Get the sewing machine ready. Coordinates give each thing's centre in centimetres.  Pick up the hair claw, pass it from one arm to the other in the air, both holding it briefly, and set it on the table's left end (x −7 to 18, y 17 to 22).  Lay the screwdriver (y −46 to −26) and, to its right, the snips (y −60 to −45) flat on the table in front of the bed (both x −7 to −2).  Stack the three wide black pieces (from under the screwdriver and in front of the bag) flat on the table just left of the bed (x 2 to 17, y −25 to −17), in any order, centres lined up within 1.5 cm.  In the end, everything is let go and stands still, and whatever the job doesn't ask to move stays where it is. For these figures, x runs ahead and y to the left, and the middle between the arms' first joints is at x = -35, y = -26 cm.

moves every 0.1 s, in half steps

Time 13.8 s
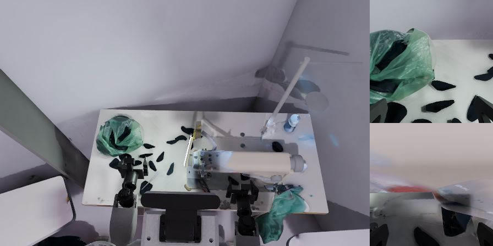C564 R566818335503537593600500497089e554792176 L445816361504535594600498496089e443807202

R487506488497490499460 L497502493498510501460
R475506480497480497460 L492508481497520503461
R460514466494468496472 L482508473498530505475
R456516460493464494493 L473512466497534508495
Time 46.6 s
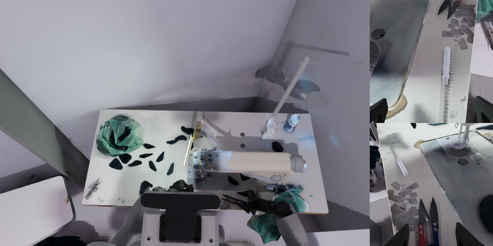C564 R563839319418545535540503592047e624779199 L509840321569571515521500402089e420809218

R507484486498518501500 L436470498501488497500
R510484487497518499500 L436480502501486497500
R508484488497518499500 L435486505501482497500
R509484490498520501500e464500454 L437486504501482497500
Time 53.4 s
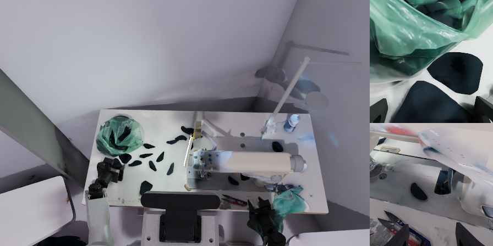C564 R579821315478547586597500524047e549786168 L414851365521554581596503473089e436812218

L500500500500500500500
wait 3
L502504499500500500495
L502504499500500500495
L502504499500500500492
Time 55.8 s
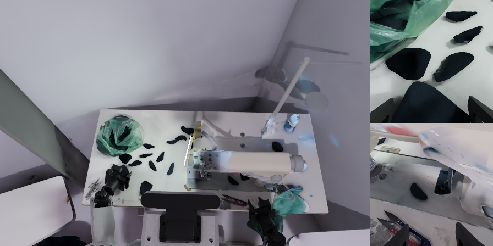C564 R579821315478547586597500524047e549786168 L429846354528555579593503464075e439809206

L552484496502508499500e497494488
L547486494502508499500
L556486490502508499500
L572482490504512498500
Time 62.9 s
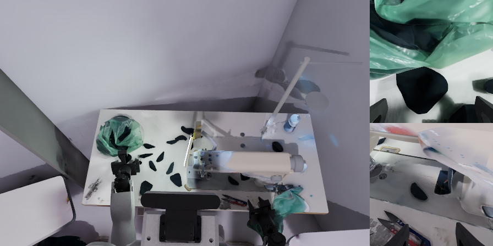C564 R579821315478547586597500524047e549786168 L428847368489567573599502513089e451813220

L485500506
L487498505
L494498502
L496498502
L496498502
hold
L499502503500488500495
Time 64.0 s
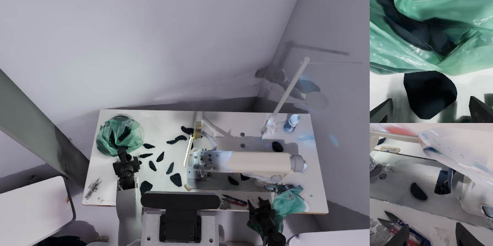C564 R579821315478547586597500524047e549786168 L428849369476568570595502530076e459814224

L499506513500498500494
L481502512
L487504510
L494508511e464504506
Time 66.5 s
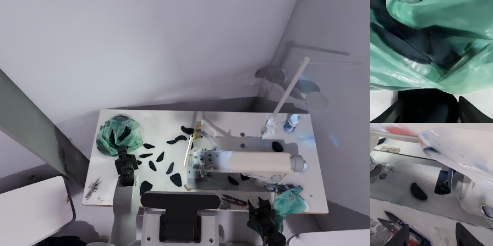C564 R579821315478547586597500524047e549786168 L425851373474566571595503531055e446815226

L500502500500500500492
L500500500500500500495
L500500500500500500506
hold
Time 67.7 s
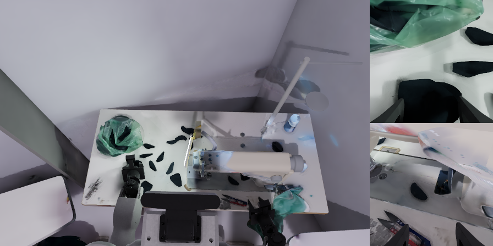C564 R579821315478547586597500524047e549786168 L440845361489566574599502513055e438811212

L554484478501526502500
L549480482503524501500
L555482480501528502500e431486494
L547484483502526504500e432486497
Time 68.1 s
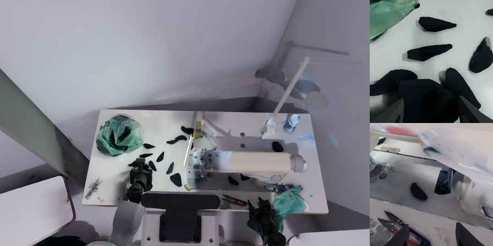C564 R579821315478547586597500524047e549786168 L453844356504567574600502494055e428809210

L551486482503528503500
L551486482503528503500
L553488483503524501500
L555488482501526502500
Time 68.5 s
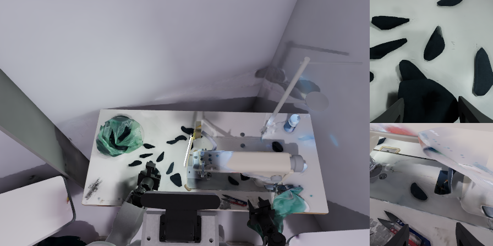C564 R579821315478547586597500524047e549786168 L465844351517567572597502475055e418806210

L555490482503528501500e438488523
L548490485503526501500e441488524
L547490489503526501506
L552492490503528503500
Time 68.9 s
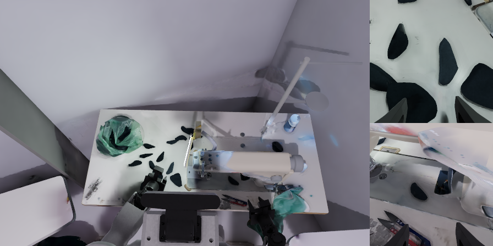C564 R579821315478547586597500524047e549786168 L476845346530568567590502457048e408804214

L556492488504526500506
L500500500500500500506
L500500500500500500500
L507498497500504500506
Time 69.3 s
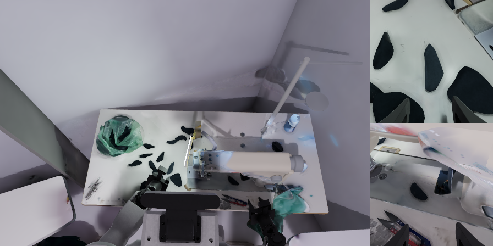C564 R579821315478547586597500524047e549786168 L480844346535567565587502451042e406804217

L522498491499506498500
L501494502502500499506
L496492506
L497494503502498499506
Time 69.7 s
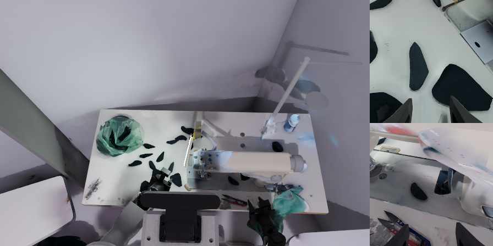C564 R579821315478547586597500524047e549786168 L482845344537568564586501449037e406804217

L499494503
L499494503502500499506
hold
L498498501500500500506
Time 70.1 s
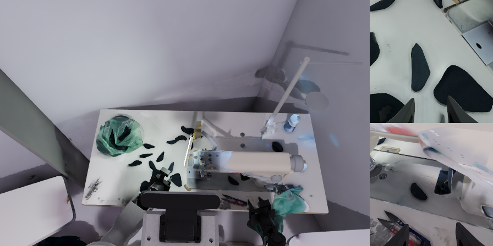C564 R579821315478547586597500524047e549786168 L482844345537567564586501450032e406804217

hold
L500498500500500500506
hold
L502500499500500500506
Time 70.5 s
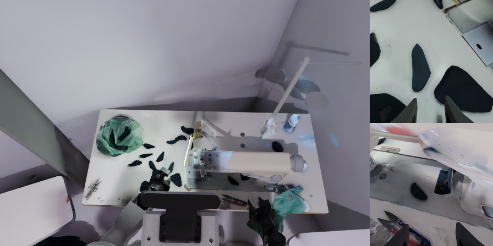C564 R579821315478547586597500524047e549786168 L482844345537567564586501450028e406804217

hold
L500500500500500500506
hold
L500500500500500500506
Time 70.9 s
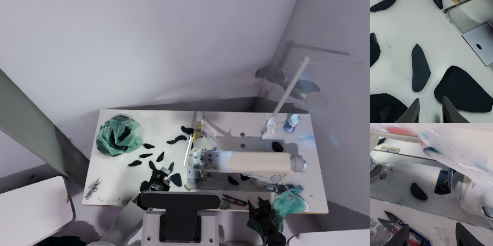C564 R579821315478547586597500524047e549786168 L482844345537567564586501450023e406804217

hold
L500500500500500500506
hold
L500500500500500500506
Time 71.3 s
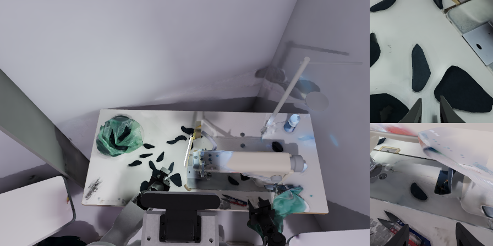C564 R579821315478547586597500524047e549786168 L482844345537567564586501450018e406804217

hold
L500500500500500500506
hold
L500500500500500500506
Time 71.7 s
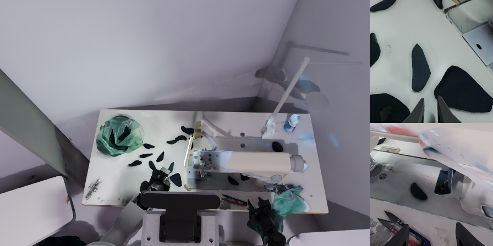C564 R579821315478547586597500524047e549786168 L482844345537567564586501450013e406804217

hold
L500500500500500500506
hold
L500500500500500500506
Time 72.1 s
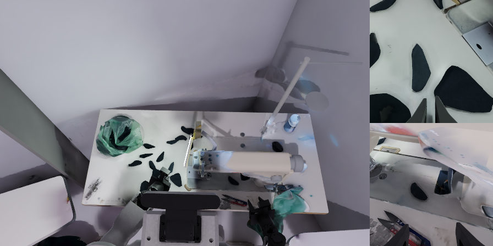C564 R579821315478547586597500524047e549786168 L482844345537567564586501450008e406804217

hold
L500500500500500500506
hold
L500500500500500500506
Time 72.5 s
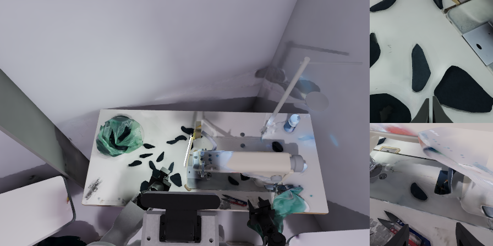C564 R579821315478547586597500524047e549786168 L482844345537567564586501450003e406804217

hold
L500500500500500500506
hold
L500500500500500500506
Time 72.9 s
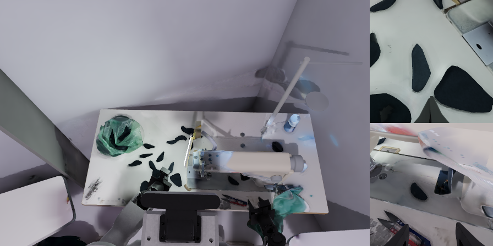C564 R579821315478547586597500524047e549786168 L482844345537567564586501450000e406804216

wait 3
L489500500501490502540
L479500502501480502540
L470500501500470500540
L471502497500468500540
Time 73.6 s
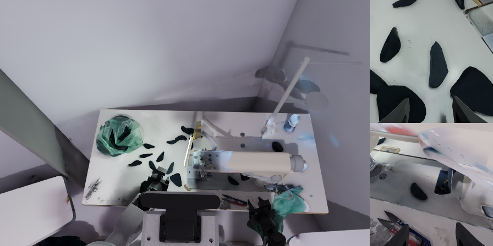C564 R579821315478547586597500524047e549786168 L476844346525567570593504464052e412805212

L483502496499480498528
L488504496499484498512e526502483
L481504501500480500500e523502487
L476502503501480502500
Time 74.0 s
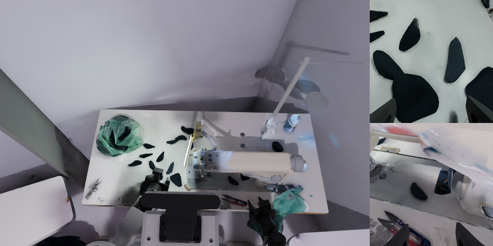C564 R579821315478547586597500524047e549786168 L472844346514567573597504477071e418805208

L486502503502484499500
L495504498500492500500
L491506499500492500500
L486504502500488500500
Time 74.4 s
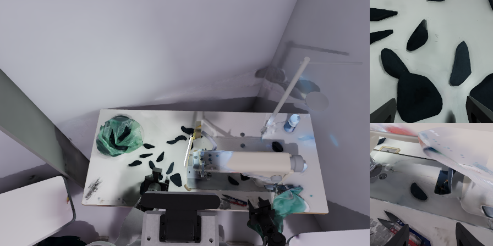C564 R579821315478547586597500524047e549786168 L470844347510566574599503484071e423806206

L481506501501484502500
L491506499500488500500
L499506498e500500500
L497504499e491500504
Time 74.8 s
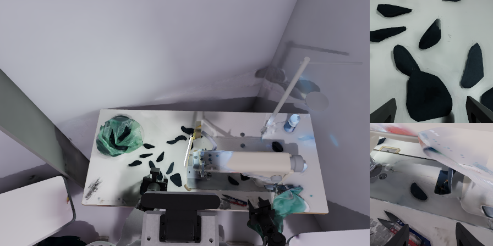C564 R579821315478547586597500524047e549786168 L468845346504566575600503491071e426806204

L498502501
hold
hold
hold
L498506505
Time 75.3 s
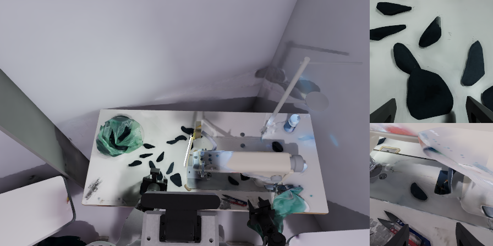C564 R579821315478547586597500524047e549786168 L468845346504566575600503491071e425806205

L499510509499502498500
L501510508
L498506512499504498500
L497506514e479502517
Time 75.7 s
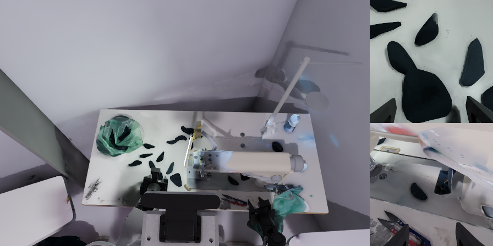C564 R579821315478547586597500524047e549786168 L469847347507567574599502489071e424806206

L496504512
L496504512502502499500
L503506512500504496500
L503510507
